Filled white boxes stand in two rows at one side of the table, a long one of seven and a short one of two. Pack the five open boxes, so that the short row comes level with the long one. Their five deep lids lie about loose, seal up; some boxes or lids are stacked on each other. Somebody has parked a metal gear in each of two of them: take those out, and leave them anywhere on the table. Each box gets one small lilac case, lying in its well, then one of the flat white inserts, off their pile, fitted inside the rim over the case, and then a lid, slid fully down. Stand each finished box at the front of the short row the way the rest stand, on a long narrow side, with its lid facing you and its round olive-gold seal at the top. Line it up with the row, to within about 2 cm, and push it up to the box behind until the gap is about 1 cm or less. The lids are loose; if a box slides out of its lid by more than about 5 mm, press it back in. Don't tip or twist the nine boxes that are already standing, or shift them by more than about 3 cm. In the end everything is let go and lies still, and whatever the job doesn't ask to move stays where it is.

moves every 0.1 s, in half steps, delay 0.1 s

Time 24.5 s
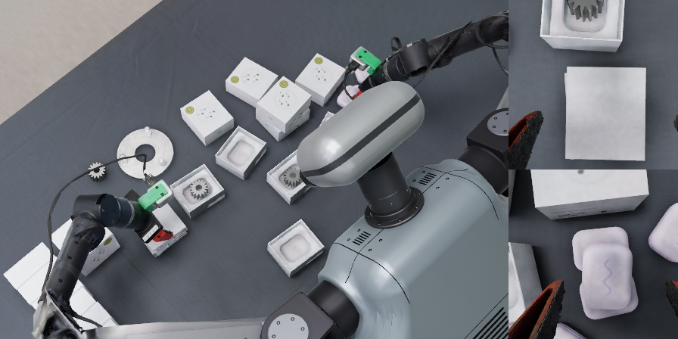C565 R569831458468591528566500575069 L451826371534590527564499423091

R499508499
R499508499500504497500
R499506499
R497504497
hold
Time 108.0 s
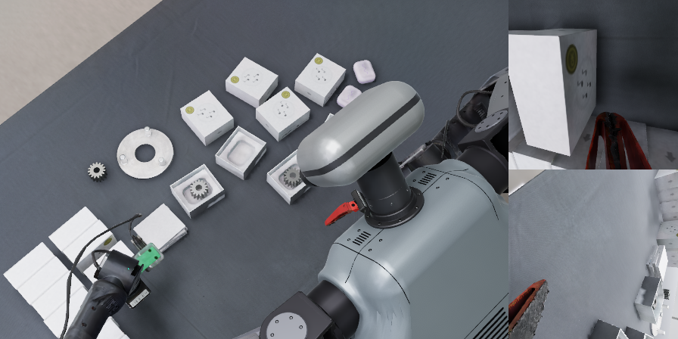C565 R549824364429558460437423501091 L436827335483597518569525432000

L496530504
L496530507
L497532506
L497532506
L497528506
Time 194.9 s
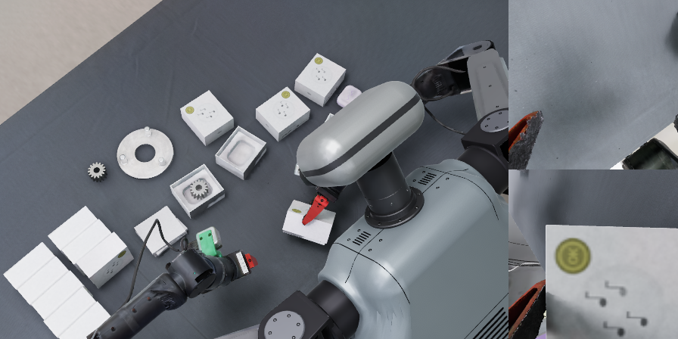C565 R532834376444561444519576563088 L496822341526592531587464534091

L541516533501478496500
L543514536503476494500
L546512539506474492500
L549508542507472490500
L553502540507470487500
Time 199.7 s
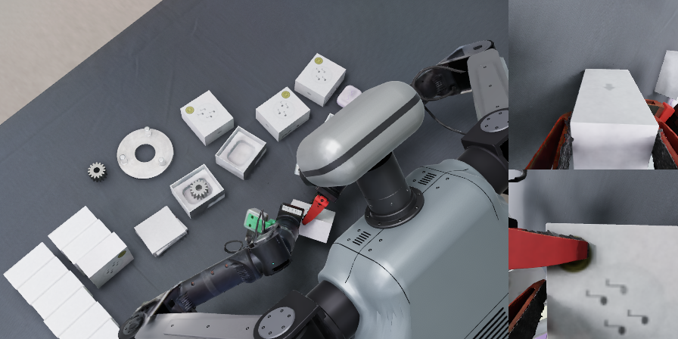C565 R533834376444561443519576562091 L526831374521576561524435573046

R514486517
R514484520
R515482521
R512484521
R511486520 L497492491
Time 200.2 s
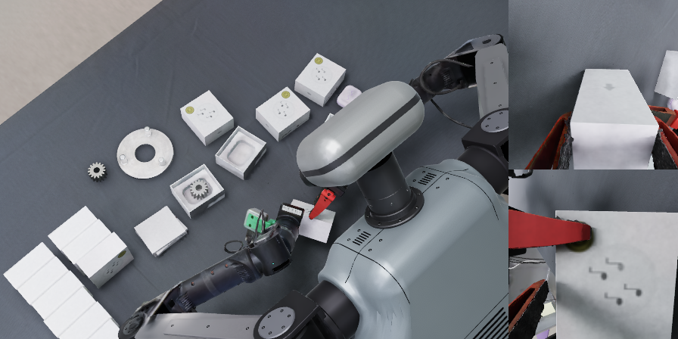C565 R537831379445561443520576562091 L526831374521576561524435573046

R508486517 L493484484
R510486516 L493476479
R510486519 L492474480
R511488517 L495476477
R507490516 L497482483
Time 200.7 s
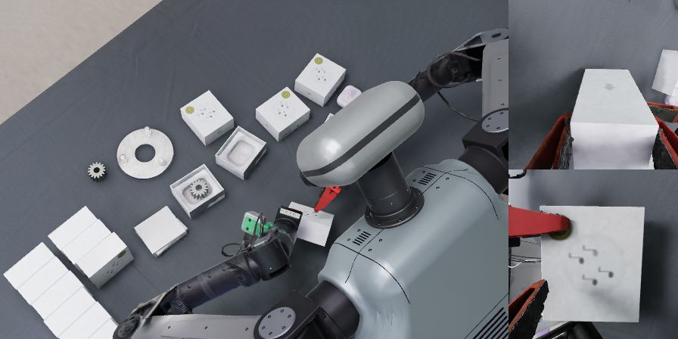C565 R539828382445561443520576562091 L525826370521576561524435572046

R507490513 L496482484
R507490513 L495480483
R508488514 L495480480
R508490514 L495482483
R505490514 L495482486
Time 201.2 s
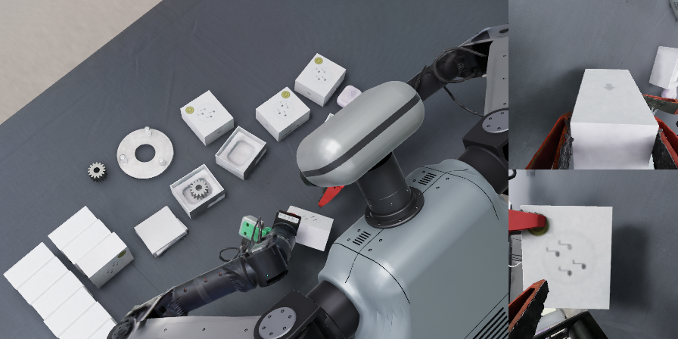C565 R541826384445561443520576562091 L523823366521576561524435572046

R504492513 L496484487
R504492510 L497486486
R506492509 L497488489
R501494507 L499488493
R500498506 L499486496
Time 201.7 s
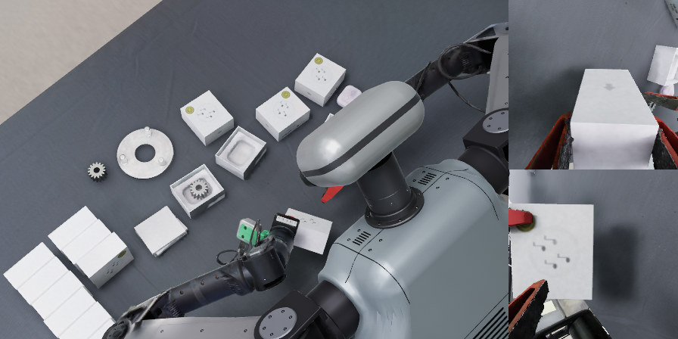C565 R543824385445561444520576562091 L523820364521576561524435572046

R499498504 L501486499
L501486499
L503488497
L504488499
L504488499
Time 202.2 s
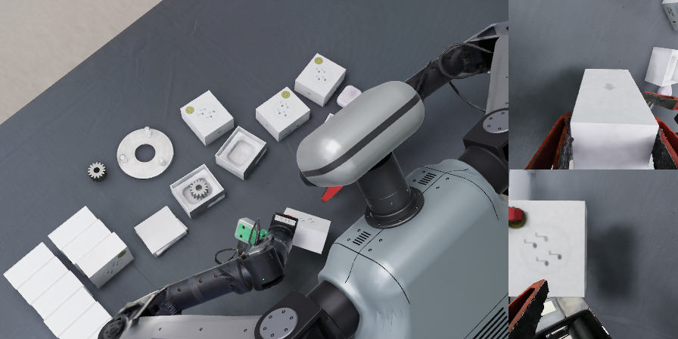C565 R543824385444561444520576563091 L522818363520577561524436573046

L506488500
L506490500
L506490500
L504490499
L504490499
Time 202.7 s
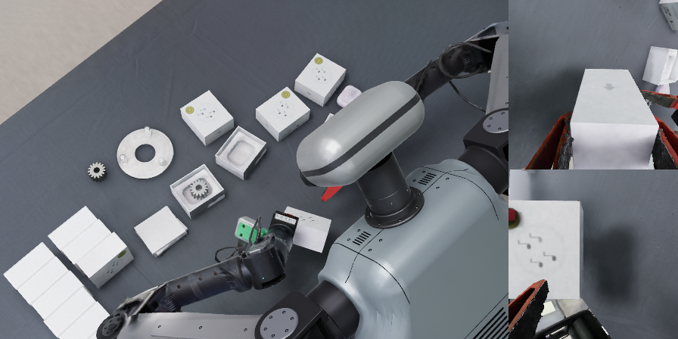C565 R543824386444561444519575563091 L522816363520576561524436573046

L504492499
L504492499
L504492499
L506490500
L506490500
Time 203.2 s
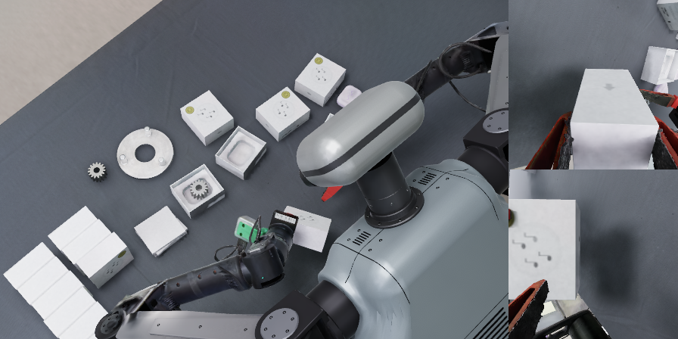C565 R543824386444561444520575563091 L522815363520577561524436573046

L506490500
L504492499
L504494499510536527490
L504496499519572554490
L504496499522582563490
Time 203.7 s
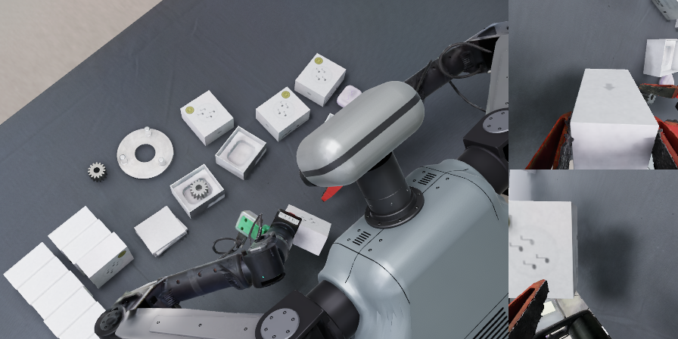C565 R543824386444561444519575563091 L522814363520576561554439558046

L504496499522582563490
L506496500522582563490
L506496500522582563490
L506496500522582563490
L506498497522582563490
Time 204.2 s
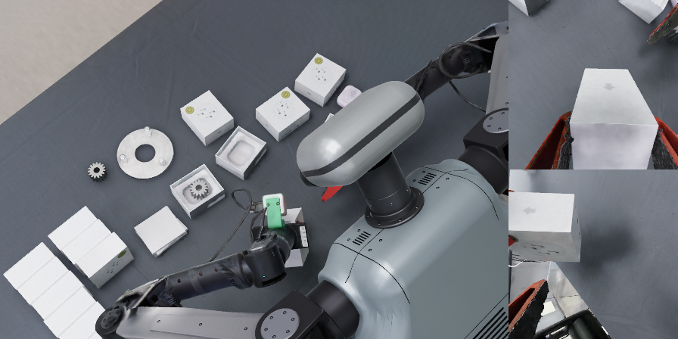C565 R543824386444561444519575563091 L522814364521576561598484486046

L506498497522582563490
L506498497522582563490
L504498499512546536490
L503498497503510509490
L504498499
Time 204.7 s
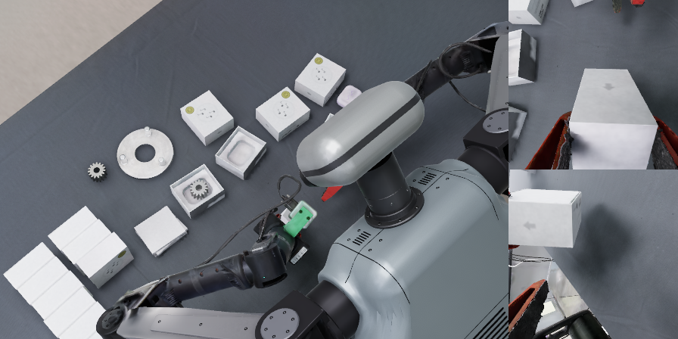C565 R543824386444561444519575563091 L522814363521577560576526440046

L506496500
L506496500
L504498499
hold
hold
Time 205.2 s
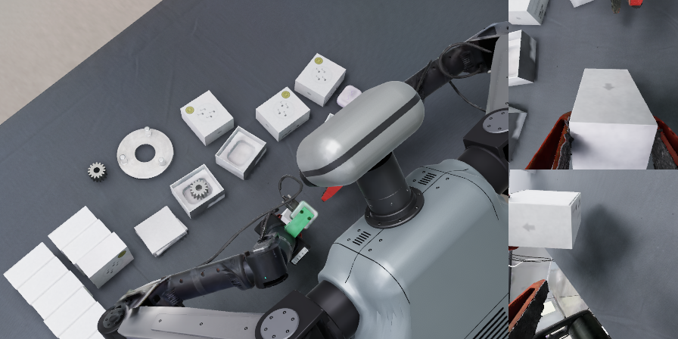C565 R543824386444561444519575563091 L523814363522577560576526440046

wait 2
L492502500497502503490
L463514500490504513490
L424524496480506525490
L386526494473504535490
L363516488468502534490
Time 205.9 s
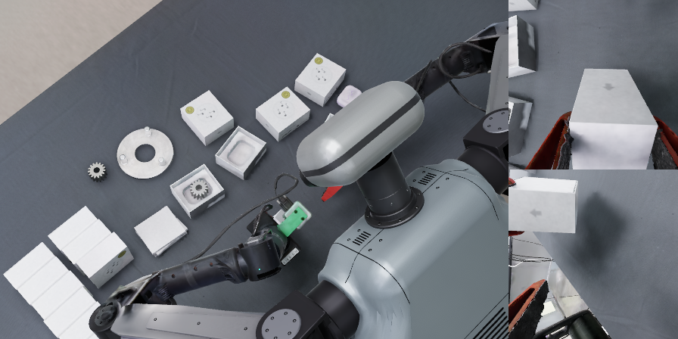C565 R543824386444561444519575563091 L512817362513586550568529433046

L357500483466500531490
L359484478467496524490
L381472479473492515490
L408470480480490508490
L444478485487494504490
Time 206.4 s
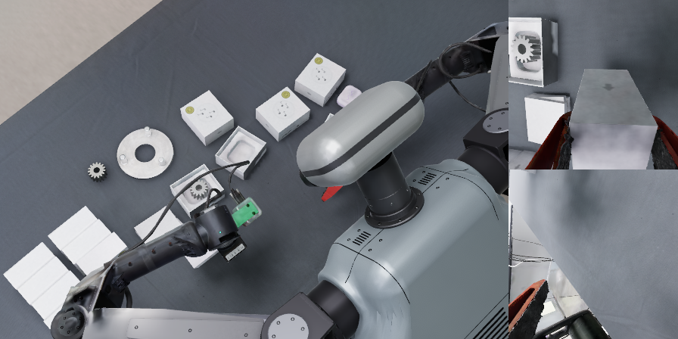C565 R543824386444561444519575563091 L483813358497596527563523426046

L475490494494496500490
L492498497
L496500499
L493500498
L496500499
L496500499
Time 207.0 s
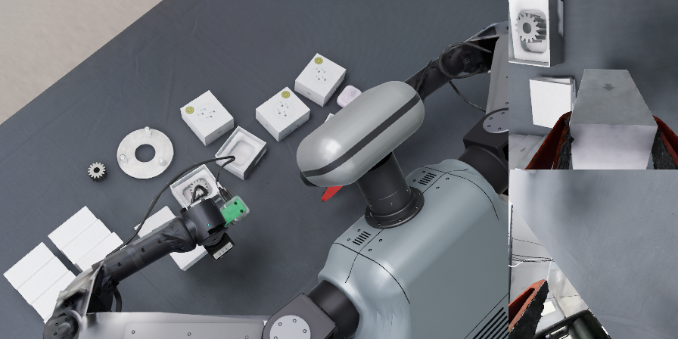C565 R543824386444561444519575563091 L480812357496597525563521426046

L496500499
hold
hold
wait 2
L490504498497498500490
L463514494490498501490
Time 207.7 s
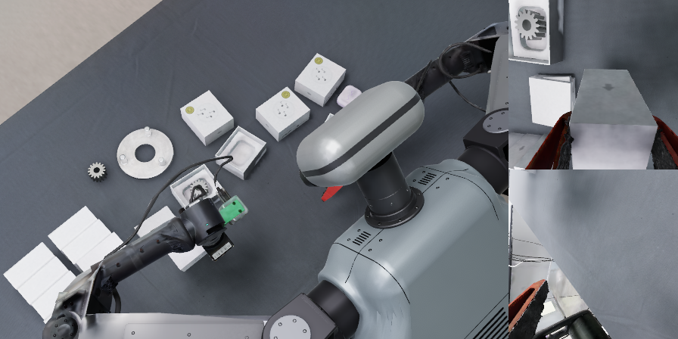C565 R543824386444561444519575563091 L480812357496597524564521426046

L428528486484494501490
L400538472480490500490
L383544455476488495490
L380544443476486493490
L389538441482484493490
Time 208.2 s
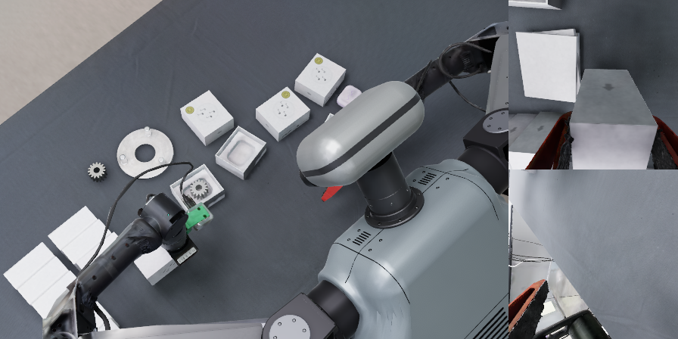C565 R543824386444561444519575563091 L456820350497600507567507426046

L413528445486488494490
L445518458490492496490
L478510480496494496490
L497506494
L504504499
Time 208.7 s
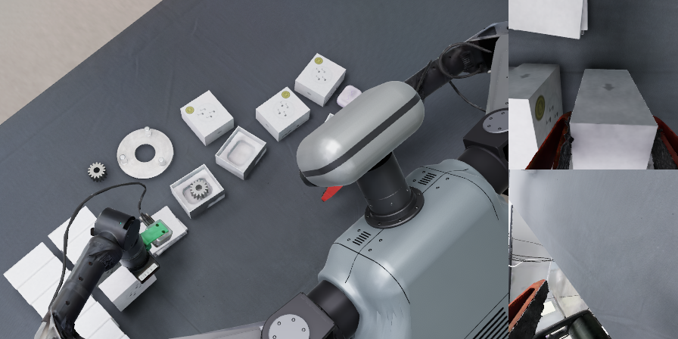C565 R543824386444561444519575563091 L444824342501600500572500430046

L504504499
L504502499
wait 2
L494510503499500501490
L487520504
L490516504
L487514507501500504490
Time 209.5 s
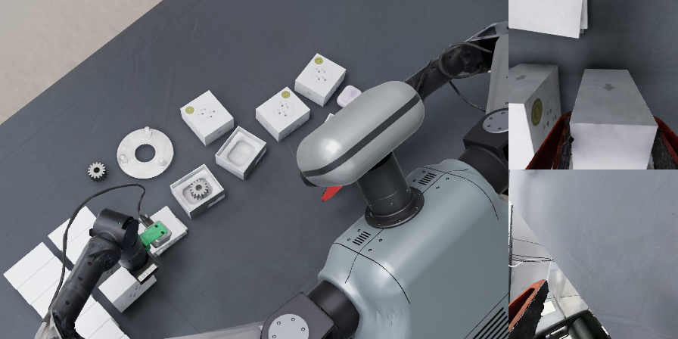C565 R543824386444561444519575563091 L443827342501600499572498430046

L481516510
L486512508
L494508506
L499506504
L497508503
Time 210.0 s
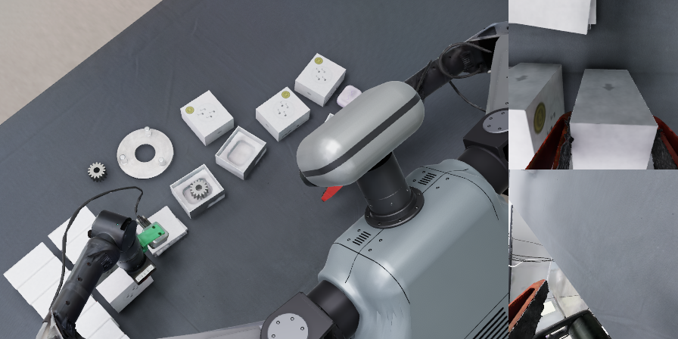C565 R543824386444561444519575563091 L441829343500600499572500430046

L497508503
L497506503500500503514
L497500503500500503508
L499500504500500500506
hold
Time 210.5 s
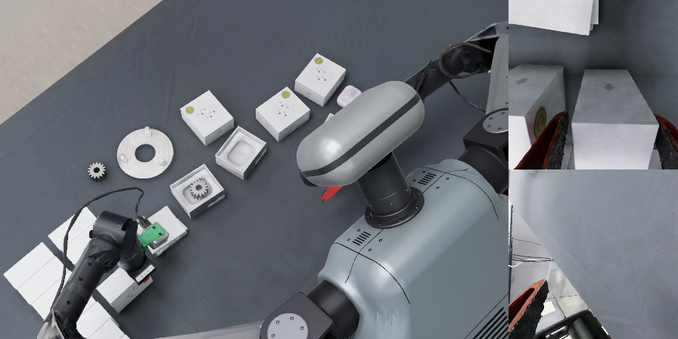C565 R543824386444561444519575563091 L441830343499600500572500430054

hold
hold
L500488500
L500476500
L499466499
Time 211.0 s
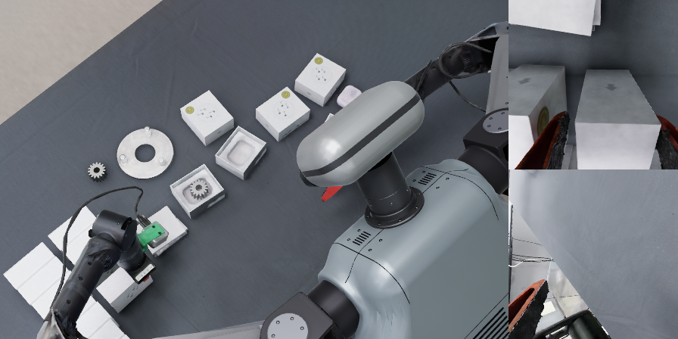C565 R543824386444561444519575563091 L440829344499600500572500430054

L501468499
L500468497
L499468496
L499470496
L500474494
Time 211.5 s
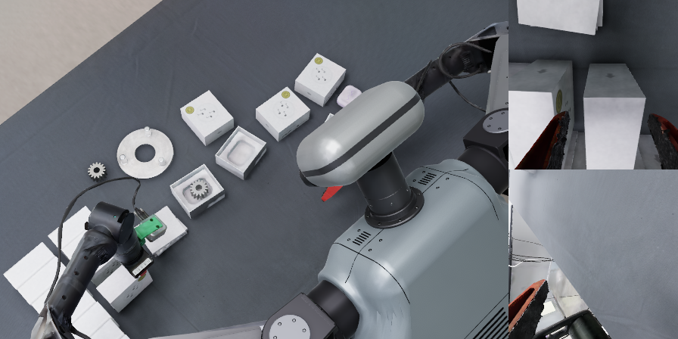C565 R543824386444561444519575563091 L440821344499600500571501430054

L500486483504500504500
L499494473510500510500
L493498465513500513500
L496500462513500510500
L496500470508498506500
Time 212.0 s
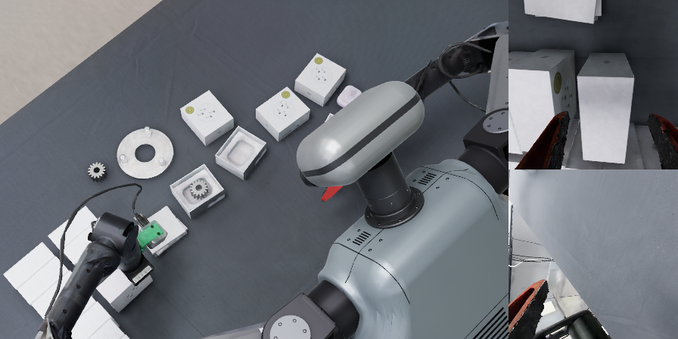C565 R543824386444561444519575563091 L440819340492599508570511430054

L496500470507498507500
L496500470511500511500
L500500466513500510500
L496500462513498510500
L496500470510498507500
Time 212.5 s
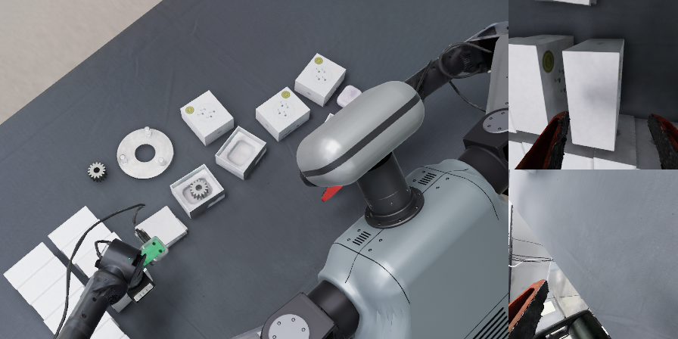C565 R543824386444561444519575563091 L439819334484597517569524431054

L507504473503500503460
L516506479500500500460
L523510478500500500460
L522510476500500500479
L514506480
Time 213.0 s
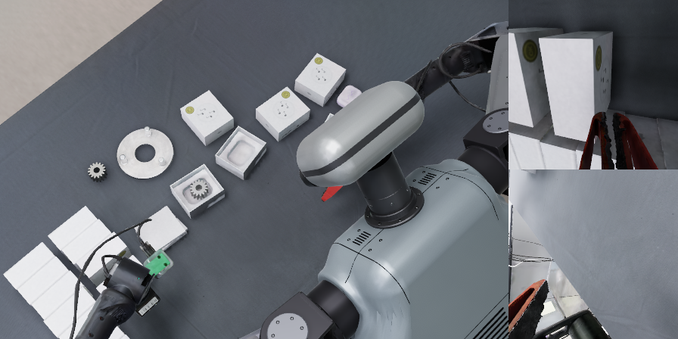C565 R543824386444561444519575563091 L443821328482597518568525431000

L507514490
L504524496
L504530496
L503526497
L499528501
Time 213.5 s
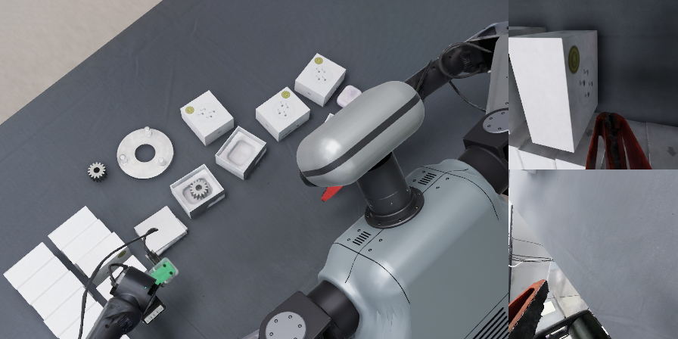C565 R543824386444561444519575563091 L444825326482597518568525432000

L497530503
L496530504
L497530506
L497530506
L497532506
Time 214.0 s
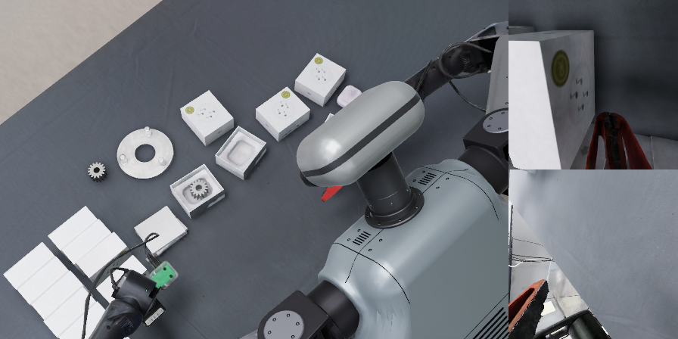C565 R543824386444561444519575563091 L443833327483597518568525432000

L497528506
L497528506
L496528507
L496530507
L494530508
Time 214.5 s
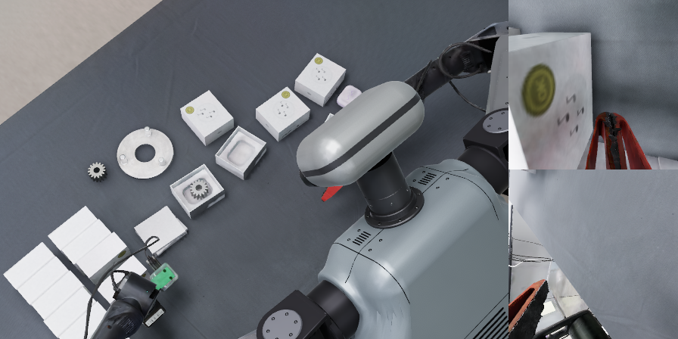C565 R543824386444561444519575563091 L442839328482597518569525432000

L497522506
L491510511
L484502518
L480500522
L480498525
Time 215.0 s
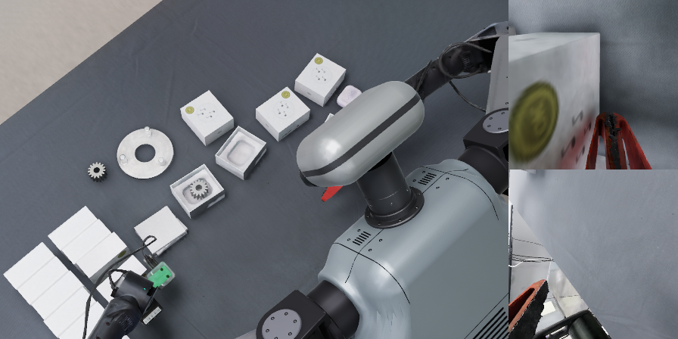C565 R543824386444561444519575563091 L439842331482597518569525432000

L480500525
L480500525
L488500517
L494498508
L499498504
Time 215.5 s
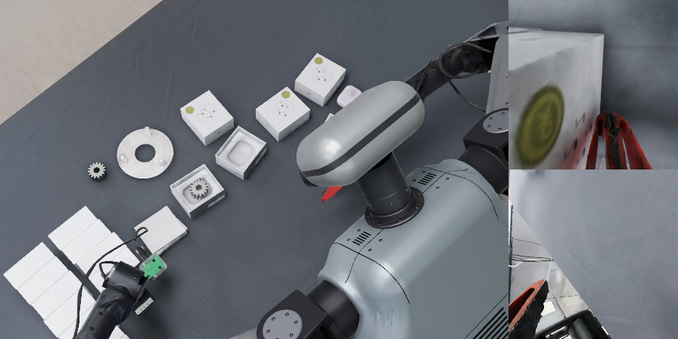C565 R543824386444561444519575563091 L435843335482597518569525432000

L497498506
L506494497
L514488489
L519484482
L509488480
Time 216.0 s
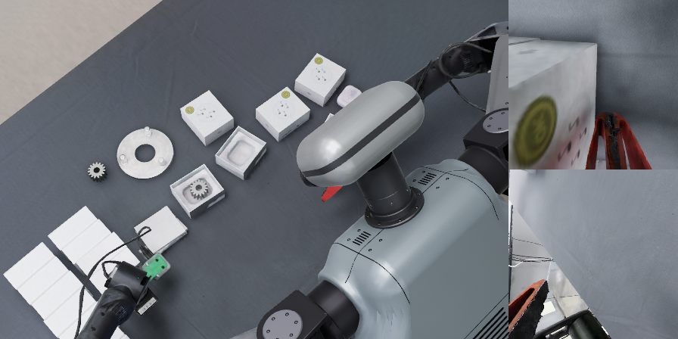C565 R543824386444561444519575563091 L438841334484597519568525431000

L502482487
L502474493
L501468496
L502468493
L502468493
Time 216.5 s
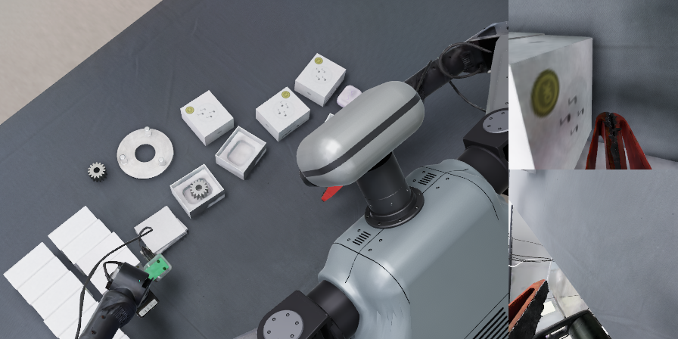C565 R543824386444561444519575563091 L439836333483597519568525431000

L502468493
L503468492
L502478493
L499480496
L500474497
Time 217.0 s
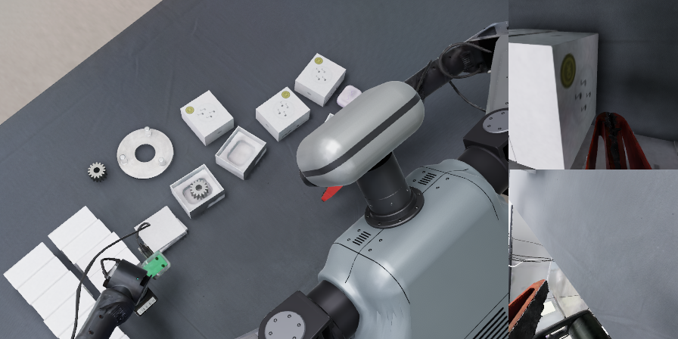C565 R543824386444561444519575563091 L439830332483597519569525432000

L499468499
L499468499
L500468497
L499468499
L500468497
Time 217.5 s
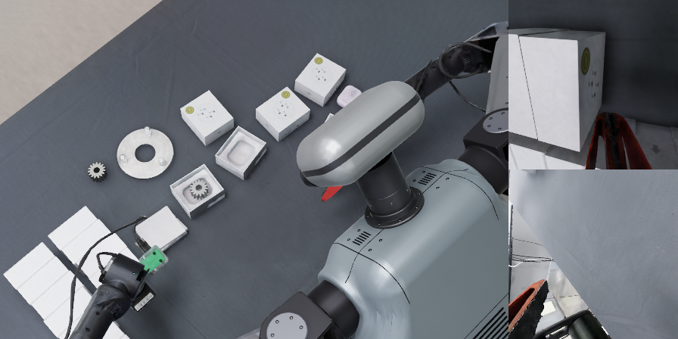C565 R543824386444561444519575563091 L439822332483597519569526432000

L499476496
L493480501500500500540
L487482507500500500540
L483478514500500500540
L481480515500498500540
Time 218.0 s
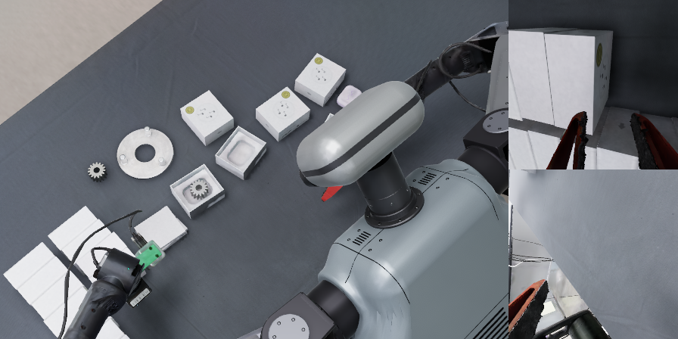C565 R543824386444561444519575563091 L437816333483597519569526432044

L484480518500500500540
L486482514497500500534
L491488508499500501517
L497496503500500500506
hold
